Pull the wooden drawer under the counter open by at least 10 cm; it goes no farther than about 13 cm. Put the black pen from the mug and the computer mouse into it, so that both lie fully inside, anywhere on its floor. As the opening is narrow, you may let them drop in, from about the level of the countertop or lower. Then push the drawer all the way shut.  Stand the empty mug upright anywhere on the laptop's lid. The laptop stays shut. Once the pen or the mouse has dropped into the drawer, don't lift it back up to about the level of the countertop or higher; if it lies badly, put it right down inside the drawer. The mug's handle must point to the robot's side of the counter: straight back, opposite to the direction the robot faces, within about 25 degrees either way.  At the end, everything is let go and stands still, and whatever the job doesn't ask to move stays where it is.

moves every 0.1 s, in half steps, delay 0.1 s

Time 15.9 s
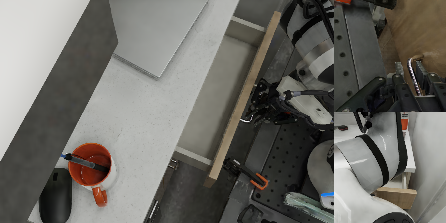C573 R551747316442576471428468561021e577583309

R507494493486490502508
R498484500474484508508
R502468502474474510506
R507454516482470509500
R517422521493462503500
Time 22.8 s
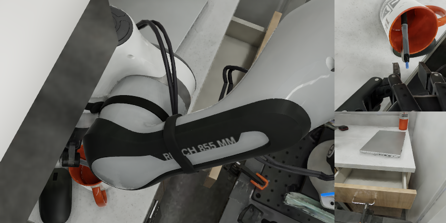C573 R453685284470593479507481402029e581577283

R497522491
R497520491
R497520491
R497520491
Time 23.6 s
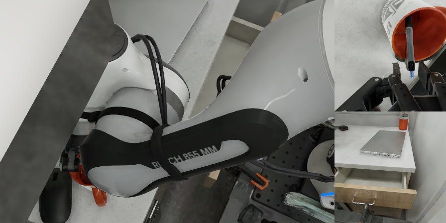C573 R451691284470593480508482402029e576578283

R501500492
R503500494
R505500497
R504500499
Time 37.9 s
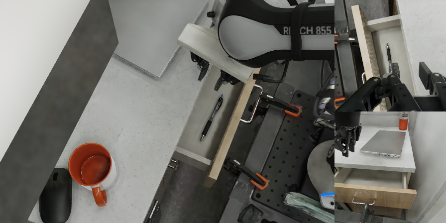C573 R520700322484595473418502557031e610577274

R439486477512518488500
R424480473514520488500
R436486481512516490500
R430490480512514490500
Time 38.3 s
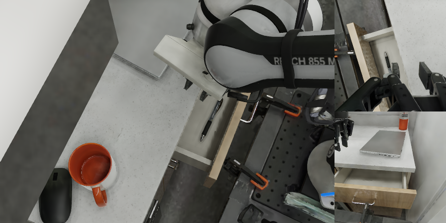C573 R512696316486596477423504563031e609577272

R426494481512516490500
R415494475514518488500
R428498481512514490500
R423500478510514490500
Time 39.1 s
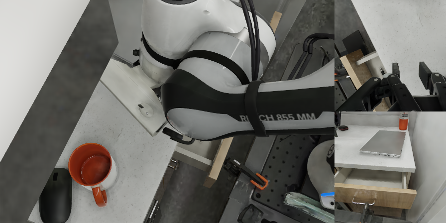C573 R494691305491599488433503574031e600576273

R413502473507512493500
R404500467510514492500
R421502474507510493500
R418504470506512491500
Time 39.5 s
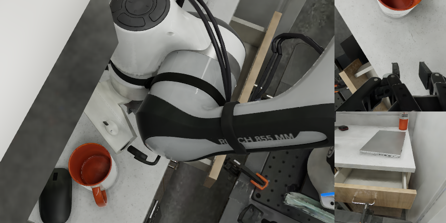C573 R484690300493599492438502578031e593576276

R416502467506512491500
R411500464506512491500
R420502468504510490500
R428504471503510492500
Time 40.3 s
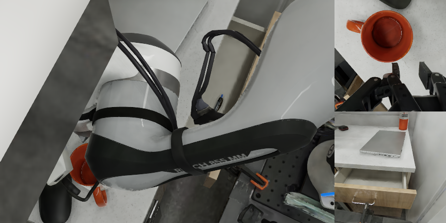C573 R466688292497600498446500584031e579578283

R458506487503504494500
R464508488503504496500
R468506488
R468506488503504496500
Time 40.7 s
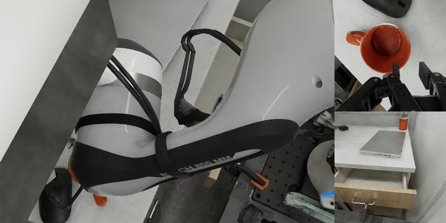C573 R462688290498600499448500586031e575579285

R469506491
R473506493
R479508494
R482508497
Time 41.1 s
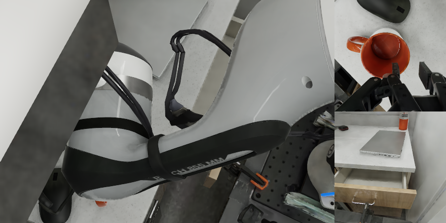C573 R460687288499600499449500586031e573580286

R486508498
R486508498
R488508498
R488508498
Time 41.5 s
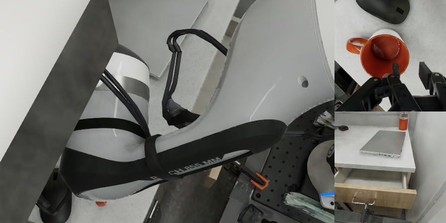C573 R459688288499600499450500586031e572580286

R492506501
R494502501
hold
hold
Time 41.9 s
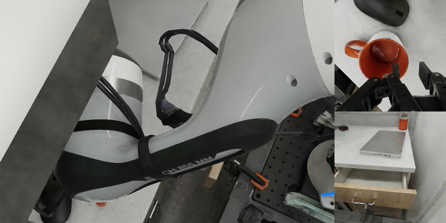C573 R458689288500600500450500586031e570581287

hold
hold
R504500501
R504500501
R504500501
R504500501
R504500503
R504500503
R504500503
R504500503
R504500503
R504500503
R504500501
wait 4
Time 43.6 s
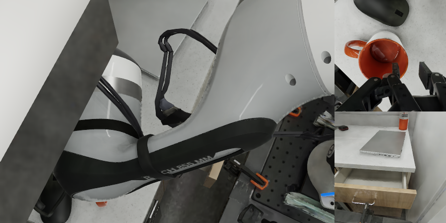C573 R458689288500600500450500586031e570581287

hold
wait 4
R498516500
R496530499
R496540499
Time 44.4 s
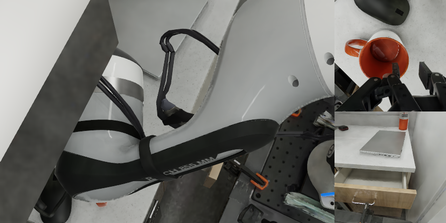C573 R459689288500600500450500586031e570581287

R492534499
R488534500
R486532500
R486532500
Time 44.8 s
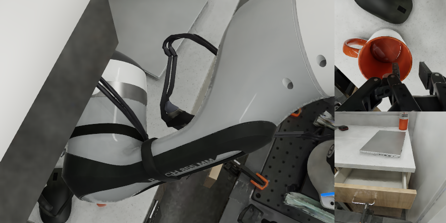C573 R459693288501600500449500586031e569581288

R486532500
R486532500
R484532499
R484528499
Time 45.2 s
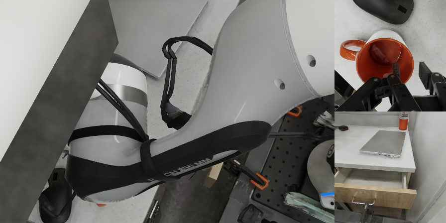C573 R459695288501600500449500586031e568581288

R486522500
R486516498
R486512498
R486510500
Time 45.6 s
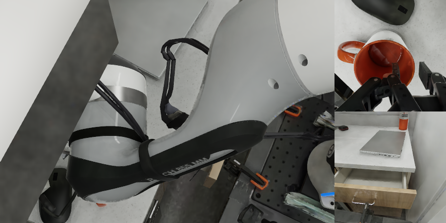C573 R459698288501600500449501586031e567582289

R486510500
R488510498
R490508498
R492504499
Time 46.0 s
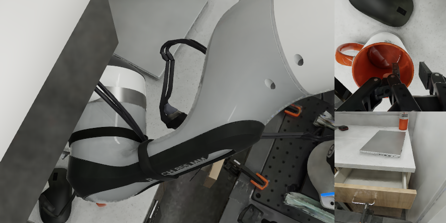C573 R458698288500600500450500586031e567582289

R494500499
R494496499
R496496499
hold
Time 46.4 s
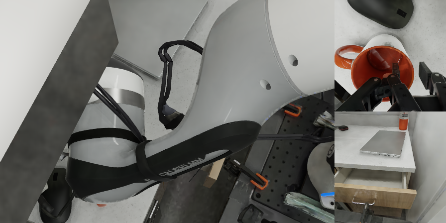C573 R458699288500600500450500586031e566583289

hold
hold
hold
R504500501500500498469
R502500500500500498469
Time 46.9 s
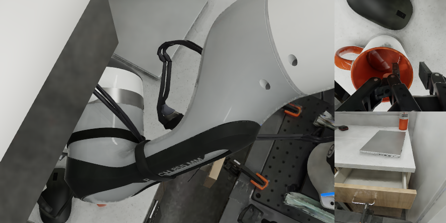C573 R457699288499600500450500586030e566583289

R502500500500500498472
R502498500500500498481
R504498501500500498490
R504500501500500500495
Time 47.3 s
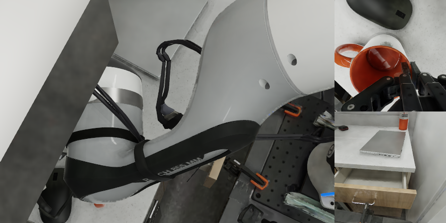C573 R457699288500600500450500586005e566583289

R504502501500500500495
R504502501500500500495
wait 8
R504458501
R504414501
R502414500
R496422497
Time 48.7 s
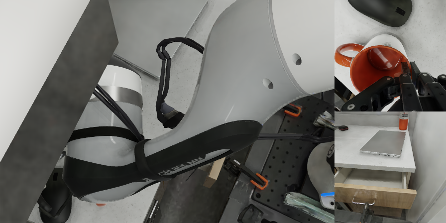C573 R458698288501600500450500586004e566582289

R493444493
R493464493
R493472491
R493476493
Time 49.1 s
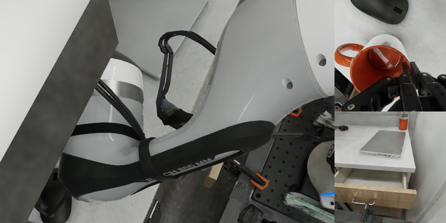C573 R458691289501600501450499587004e569581287

R495480495
R496488497
R498496500
hold
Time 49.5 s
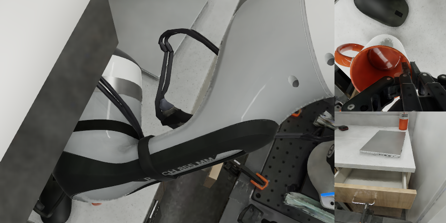C573 R458688288500600500450500586004e570581287

hold
hold
R507504530500490498496
R514502557500480498496
R522502585500472500496
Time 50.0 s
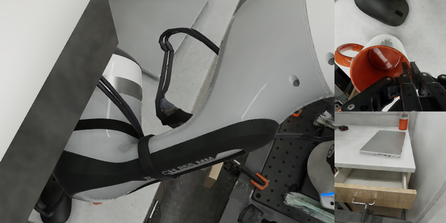C573 R458688289500600500447500585004e570581287

R518500570500480500496
R524500573500478500496
R530500574502474500496
R534500583502470500496
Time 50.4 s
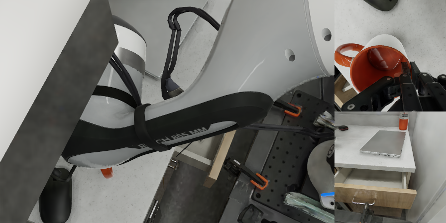C573 R459688300501600499437501578004e571580289

R531500568502478500496
R532500571500476500496
R532502575500472500496
R534502583500468500496
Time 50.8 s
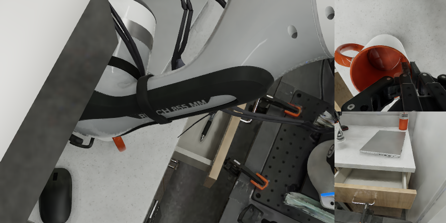C573 R462687312501600500427501569004e572580290

R537502592502464500496
R538502594502462500496
R534502583502464500496
R534502583502462500496
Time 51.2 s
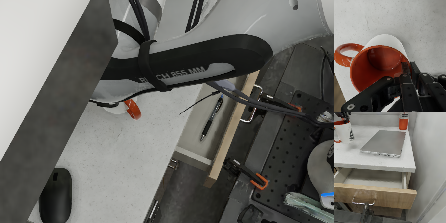C573 R466687325501600499416501554004e573580293

R532502585502458502496
R527502568502464502496
R526500573502464502496
R523500579502462502496
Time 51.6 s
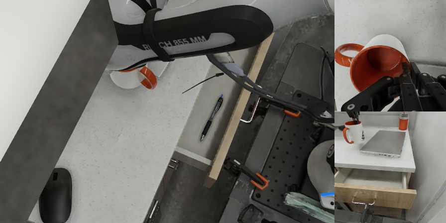C573 R470687337501600499407501537004e574580295

R519500576502466502496
R519502580502466502496
R515504578502468502496
R510508571502470502496
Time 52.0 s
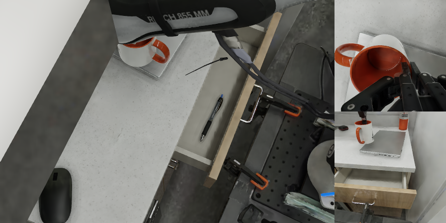C573 R474687346501600500402501522004e575580296

R505510564502476500496
R500512549500482500496
R494522533500488500496
R494528523502492500496
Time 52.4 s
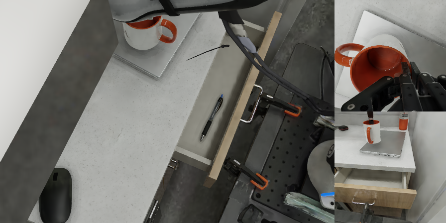C573 R477687355500600500400500508004e575580298

R493532519
R493532519
R493532519
R495526519
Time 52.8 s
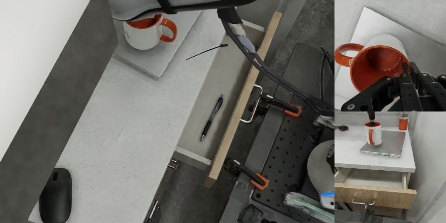C573 R477689356501600499400501506004e574581300

R495524517
R497522516
R497522516
R497524516
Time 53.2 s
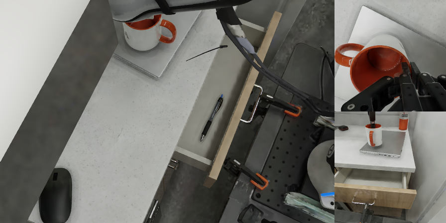C573 R476691357501600498400501506004e573582301

R498522514
R500518514
R500516514
R500514514
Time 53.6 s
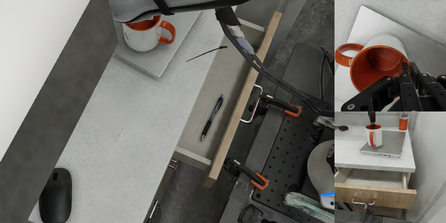C573 R476692357501600498400501506004e572582301

R500514514
R502514513
R505510509
R503506505
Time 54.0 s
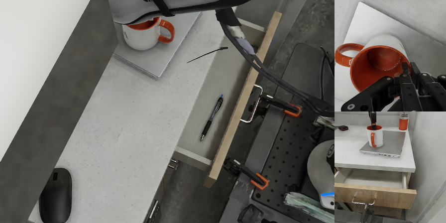C573 R476694358500600500400500505004e572582302

R504504503
R502504500
R502504498
R502504498
R502504498
R502504498
R502504498
R502504498
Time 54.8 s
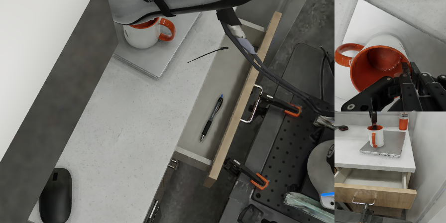C573 R476694359500600501400500505004e572582302

R502504498498500500540
R502504498498500500540
R502502498498500500540
R496498497500500500540
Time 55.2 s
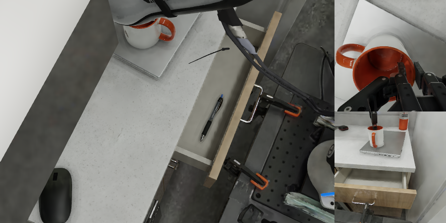C573 R477695359500600501400500505019e572582302

R492494497500500500540
R492492497500500500540
R494492499500500500540
R496492501500500500533
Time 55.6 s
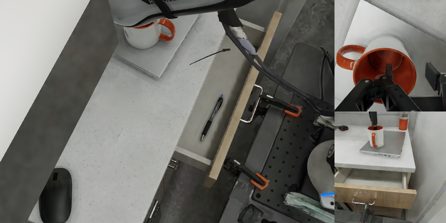C573 R477695358500600500400500505049e572582302

R496494501500500500525
R498496502500500500516
R498498500498500500508
hold
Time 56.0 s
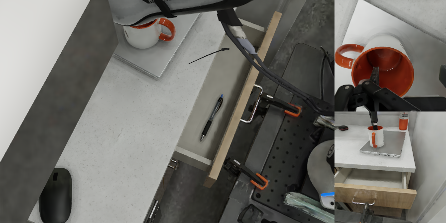C573 R476694359500600501400500505083e572582302

hold
hold
hold
hold
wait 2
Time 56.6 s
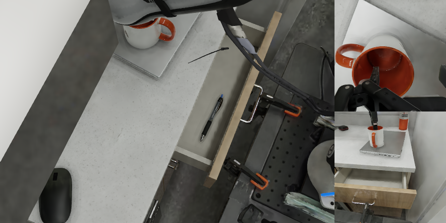C573 R476694359500600501400500505083e572582302

R498456498
R498412500
R489414472
R482432442498496502500
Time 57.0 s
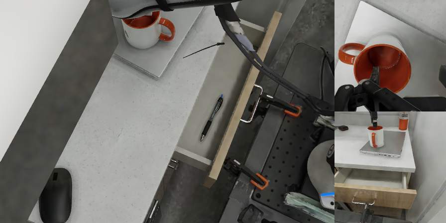C573 R476689359501600499400501506083e572582301

R480462428496496501500
R478494417494496501500
R476512415494498501500
R477522413494498499500
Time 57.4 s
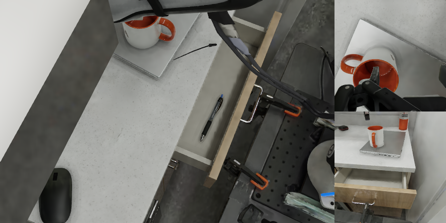C573 R471683349500600497400500503083e573581298

R475530410494498499500
R475534408494498499500
R473536410494498501500
R471536410494500501500
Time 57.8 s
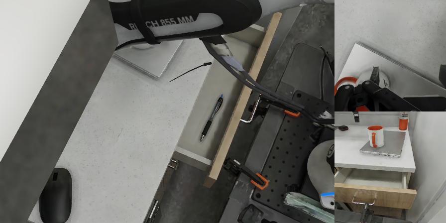C573 R467686335501600493400501501083e571581296

R469534411493500503500
R466534413493500503500
R464536415495500505500
R464536415495500505500
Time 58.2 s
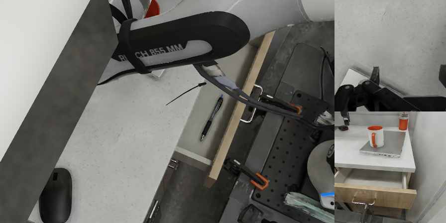C573 R462690321503599489400503499083e569582296

R462536414495500505500
R464536415493500503500
R462534414493500503500
R460532414493500505500
